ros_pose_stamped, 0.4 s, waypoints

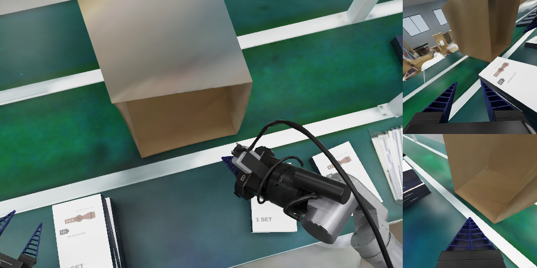R 369 -126 130, 62 56 -55, 69 -72 5, 0. L 338 327 168, 79 -55 -27, -61 -75 -27, 60. Camera 183 -20 984, 29 -8 -95, -25 -97 0
right_pose: {position: {x: 0.3686, y: -0.1256, z: 0.1297}, orientation: {x: -0.812, y: -0.339, z: -0.448, w: 0.159}}
right_gripper: {position: 0.0000}
left_pose: {position: {x: 0.3379, y: 0.3265, z: 0.1683}, orientation: {x: 0.719, y: -0.341, z: 0.598, w: 0.096}}
left_gripper: {position: 0.0597}

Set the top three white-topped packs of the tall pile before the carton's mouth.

right_pose: {position: {x: 0.3483, y: -0.0670, z: 0.1128}, orientation: {x: -0.807, y: -0.371, z: -0.412, w: 0.202}}
left_pose: {position: {x: 0.3140, y: 0.3381, z: 0.1466}, orientation: {x: 0.713, y: -0.424, z: 0.544, w: 0.127}}
left_gripper: {position: 0.0603}
